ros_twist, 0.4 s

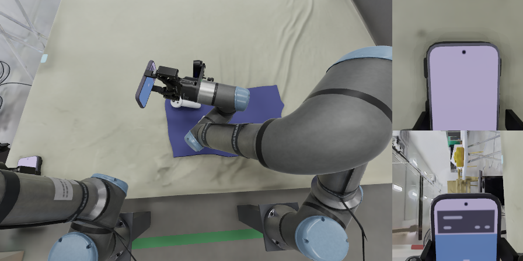R 490 147 289, 26 97 0, 0 0 -100, 76. L 239 690 23, 0 0 -100, 14 -99 0, 87. Camera 137 28 756, 35 -5 -94, -5 -100 4

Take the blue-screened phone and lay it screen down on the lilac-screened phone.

right_twist: {linear: {x: 0.000, y: 0.001, z: 0.000}, angular: {x: 0.00, y: 0.00, z: 0.00}}
right_gripper: {position: 0.044}
left_twist: {linear: {x: 0.010, y: -0.018, z: 0.136}, angular: {x: -0.05, y: 0.00, z: -0.02}}
left_gripper: {position: 0.088}
